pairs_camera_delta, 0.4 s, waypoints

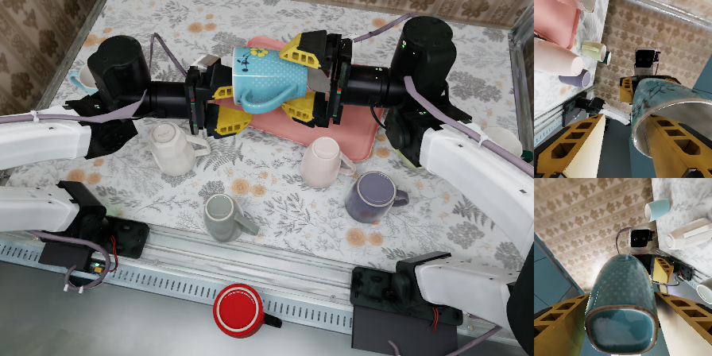R 28 -146 520, -99 -13 11, 0 65 76, 71. L -33 -117 559, 100 3 5, 6 -67 -74, 46. Camera 701, 0 -41 -91

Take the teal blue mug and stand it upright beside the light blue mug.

R: position x=+0 y=+0 z=+0 rotation rx=+0.1 ry=+0.0 rz=+0.0 grip=-40 | L: position x=+3 y=-9 z=-9 rotation rx=+1.7 ry=+1.2 rz=-1.2 grip=+1
